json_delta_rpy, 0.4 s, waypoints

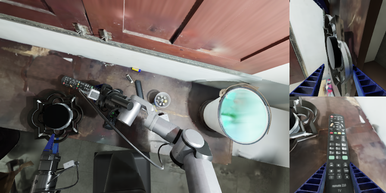R 441 138 22, 37 69 -62, 92 -37 15, 51. L 215 303 46, 94 -11 -32, -32 3 -95, 61. Camera 303 2 871, 13 -15 -98, -2 -99 15

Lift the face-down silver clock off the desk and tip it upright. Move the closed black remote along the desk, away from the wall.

{"right": {"position": {"x": -1.4, "y": 0.4, "z": -0.1}, "rotation": {"roll": 0.2, "pitch": 0.2, "yaw": -0.1}, "grip": 0.70}, "left": {"position": {"x": -0.3, "y": 0.6, "z": -0.2}, "rotation": {"roll": 0.0, "pitch": 0.0, "yaw": 0.1}, "grip": 0.20}}
